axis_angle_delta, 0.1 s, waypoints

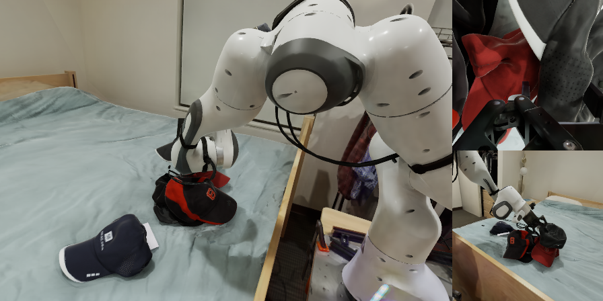R 626 -229 159, 46 -57 -68, 33 -60 73, 60. Camera 197 531 565, 35 -84 -41, -90 -42 9

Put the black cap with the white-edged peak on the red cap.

position: 0.5 -0.3 -1.4; rotation: -0.53 -0.84 0.08 1.9; gripper: 2.0
